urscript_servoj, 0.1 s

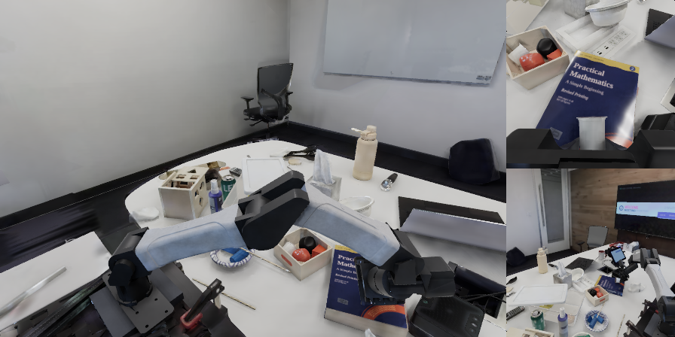R joints -49 161 131 -54 -44 -89, 411 -346 77, 57 41 -72, 64 -76 8, 37. Camera -105 -469 663, 63 63 -44, 69 -72 -4
servoj([-0.8606, 2.8181, 2.2808, -0.9484, -0.7710, -1.5609])
rq_move(128)

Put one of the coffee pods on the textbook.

servoj([-0.8672, 2.8499, 2.3138, -0.9306, -0.7860, -1.5682])
rq_move(166)
